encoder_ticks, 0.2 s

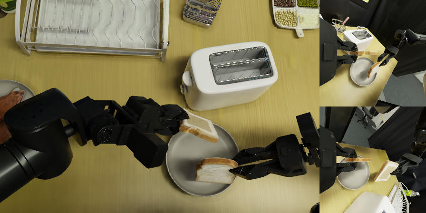R joints -26 -67 63 -128 -48 25 32, 218 -32 132, -12 83 -55, 93 -9 -35, 12. L joints -33 80 -60 -127 3 -10 -33, 322 97 201, 13 -77 -63, -75 34 -57, 8. Camera 152 211 927, 27 -8 -96, -3 -100 7
1750,1289,2760,596,1497,2334,2411,12,1672,2957,1367,608,2086,1939,1674,8

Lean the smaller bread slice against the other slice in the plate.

1750,1289,2760,596,1497,2334,2411,10,1700,2928,1342,601,2100,2004,1703,6
